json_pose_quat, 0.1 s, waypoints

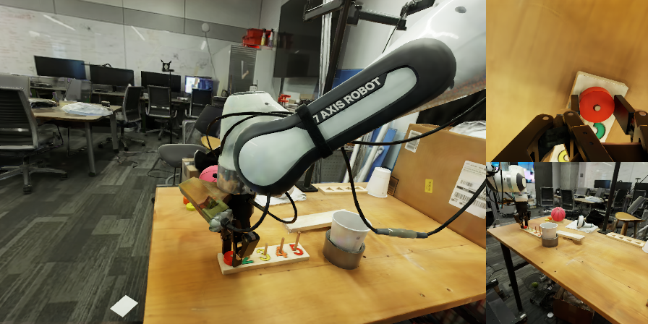R 516 385 27, 0 0 -100, 94 34 0, 35. Camera 106 510 387, 91 -28 -32, -26 -96 11
{"arm": {"position": [0.516, 0.385, 0.027], "rotation": [0.001, 0.577, 0.817, -0.002], "gripper": 0.035}}

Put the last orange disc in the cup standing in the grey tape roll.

{"arm": {"position": [0.516, 0.385, 0.057], "rotation": [0.001, 0.577, 0.817, 0.001], "gripper": 0.000}}
